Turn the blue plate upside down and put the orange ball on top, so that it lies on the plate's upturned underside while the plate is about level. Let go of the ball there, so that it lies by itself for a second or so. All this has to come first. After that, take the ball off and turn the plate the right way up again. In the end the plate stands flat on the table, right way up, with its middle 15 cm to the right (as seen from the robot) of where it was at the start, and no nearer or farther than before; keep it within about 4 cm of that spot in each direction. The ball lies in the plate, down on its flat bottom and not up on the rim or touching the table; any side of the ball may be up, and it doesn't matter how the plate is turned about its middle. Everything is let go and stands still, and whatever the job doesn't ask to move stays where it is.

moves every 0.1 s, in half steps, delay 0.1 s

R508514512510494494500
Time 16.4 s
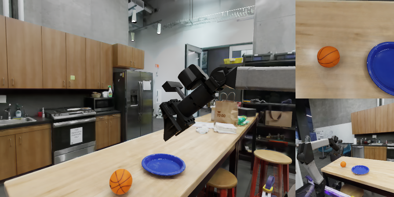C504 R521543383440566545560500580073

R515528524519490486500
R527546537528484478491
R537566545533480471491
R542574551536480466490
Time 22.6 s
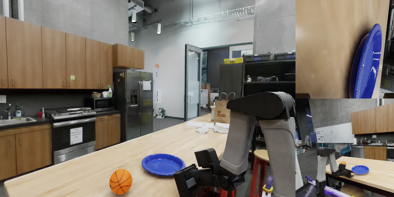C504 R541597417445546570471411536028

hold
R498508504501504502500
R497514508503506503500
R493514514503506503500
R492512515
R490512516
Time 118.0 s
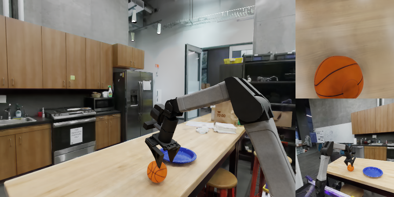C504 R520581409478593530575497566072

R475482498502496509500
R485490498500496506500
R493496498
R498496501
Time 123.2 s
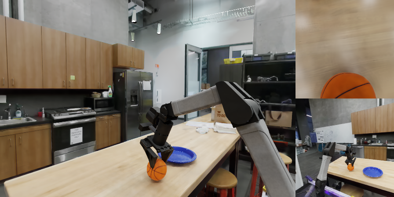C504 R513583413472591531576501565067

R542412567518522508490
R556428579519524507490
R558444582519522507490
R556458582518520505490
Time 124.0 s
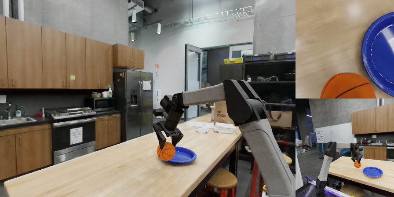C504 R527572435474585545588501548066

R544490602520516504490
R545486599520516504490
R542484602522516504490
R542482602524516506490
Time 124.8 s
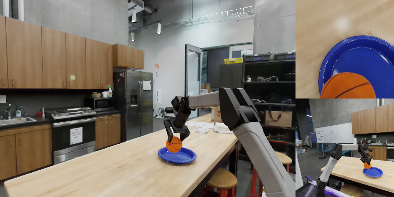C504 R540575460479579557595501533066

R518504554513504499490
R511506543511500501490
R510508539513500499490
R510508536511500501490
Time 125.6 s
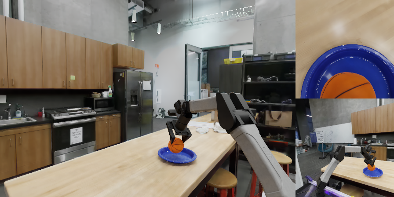C504 R543579467480577560595500531066

R509520519
R507522517
R508518515
R506518510
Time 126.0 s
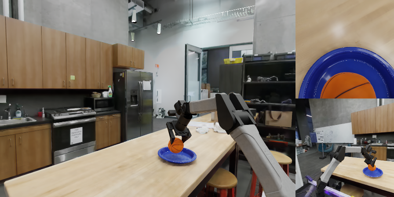C504 R543580468480576561595500531066

R507516508
R507514508
R507512508
R507512508
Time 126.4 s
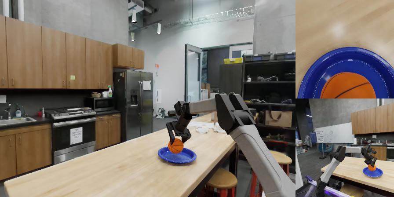C504 R543581468480576562595500531066

R507510505
R504508505
hold
hold
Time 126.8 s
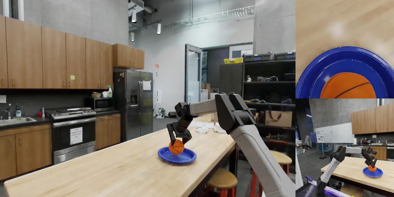C504 R545582469480576562595499531066

R498496501
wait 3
R499506498
R499512498
R499518498
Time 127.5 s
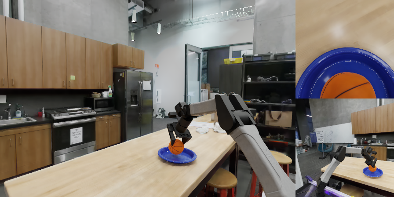C504 R544582469480576562595499531066

R500520497
R499514498
R500510500
R498506501500500500514
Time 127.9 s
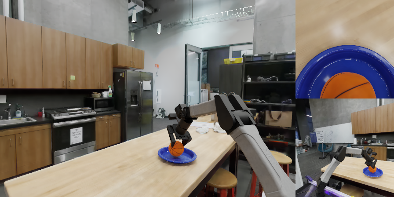C504 R544585469480576562595499531066

R500506500500500500509
R499506498500500500507
R499506498
R500506497
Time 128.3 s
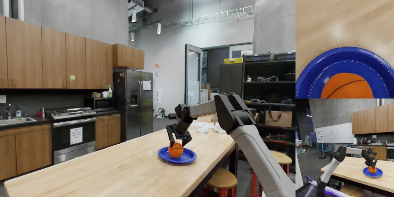C504 R544584470480575563595499531074

R500506494
R502488493
R504470489
R507444478
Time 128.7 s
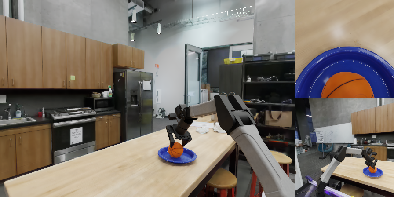C504 R544585469480575563595499531074

R511420467
R514396453
R519372443
R518368444508500503500
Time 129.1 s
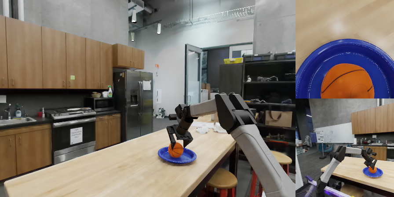C504 R546581465481578560595499531074

R516384449507500502500
R512424463
R509460468
R507476472
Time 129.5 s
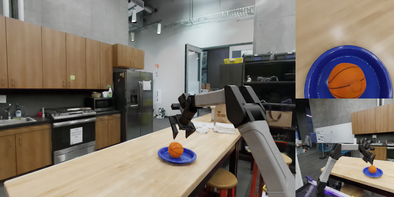C504 R547570462480575563595499531074

R507476475
R506472479
R504470480
R504470483
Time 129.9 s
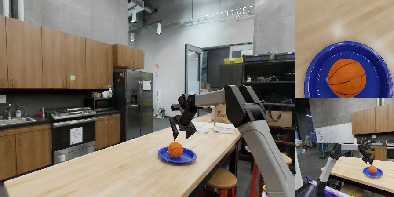C504 R547570460480577561595499531074

R504470489
R503476495
R502490499
hold
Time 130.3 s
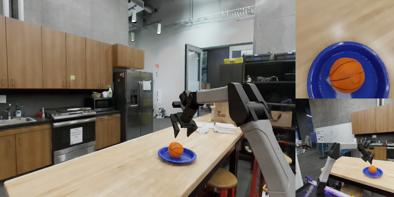C504 R548566459480575563595499531074

R501508502
R501508502
R500508503
R500508503
R500506503
R500506503
R500506503
R500506503
R500506503
R498506501
R498506501
R498506501
R500506503
R501506502
R500506503
R498506501
R498506501
R498506501
R501506502
R498504501
hold
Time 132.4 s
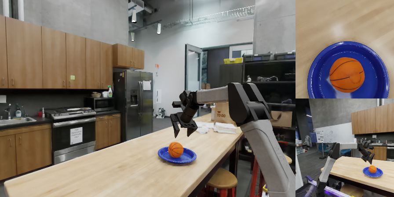C504 R548566458480576562595499531074

hold
hold
hold
hold
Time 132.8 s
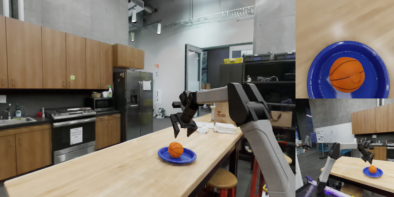C504 R548567458480576562595499531074

done
